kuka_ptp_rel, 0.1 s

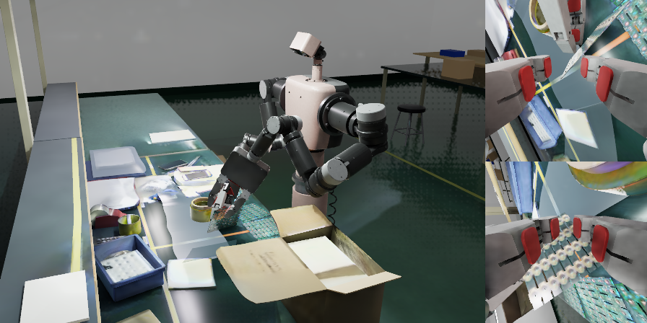R joints -93 111 -155 92 -25 -57 -77, 467 98 33, 53 61 -58, -39 -44 -81, 32. L joints 12 68 130 103 106 106 58, 469 154 121, 35 -40 -85, -70 49 -52, 62. Camera 908 1615 865, -32 -88 -34, -94 34 0

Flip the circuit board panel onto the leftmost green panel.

R: PTP_REL {A1 0.10, A2 -0.39, A3 0.22, A4 0.13, A5 0.52, A6 0.48, A7 -0.28}
R: GRIP(31.9)
L: PTP_REL {A1 -0.95, A2 -0.20, A3 1.38, A4 -0.14, A5 -1.52, A6 -0.57, A7 5.94}
L: GRIP(50.2)
